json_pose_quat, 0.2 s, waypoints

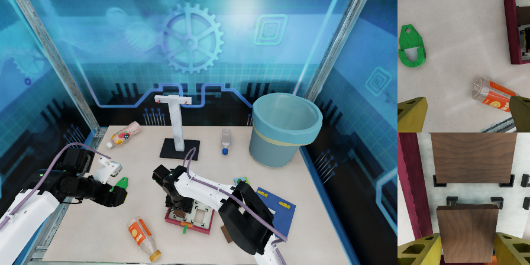R 270 28 46, 6 3 -100, -23 -97 -4, 45. L 256 247 190, 34 -24 -91, -36 -93 11, 76. Camera -42 -63 807, 69 3 -72, 2 -100 -1
{"right": {"position": [0.270, 0.028, 0.046], "rotation": [0.019, -0.992, 0.118, -0.030], "gripper": 0.045}, "left": {"position": [0.256, 0.247, 0.190], "rotation": [0.092, 0.962, -0.169, 0.191], "gripper": 0.076}}

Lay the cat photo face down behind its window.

{"right": {"position": [0.266, 0.024, 0.047], "rotation": [0.013, -0.993, 0.119, -0.022], "gripper": 0.000}, "left": {"rotation": [0.093, 0.963, -0.169, 0.190], "gripper": 0.075}}
